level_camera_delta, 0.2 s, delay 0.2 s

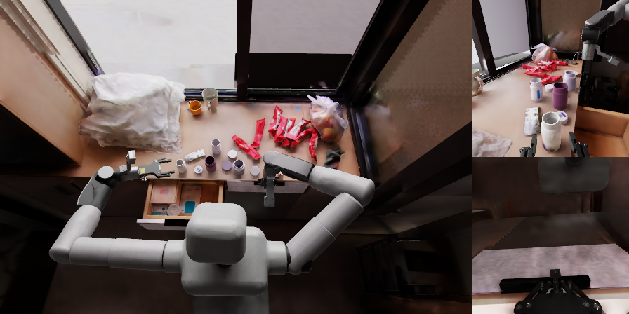R 144 1145 434, 0 100 2, -100 0 9, 0. L -308 1050 498, 92 26 31, 32 0 -95, 56. Camera 1298, 0 89 46, 100 0 0

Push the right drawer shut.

R499499517506500500500 L500500500500500500501
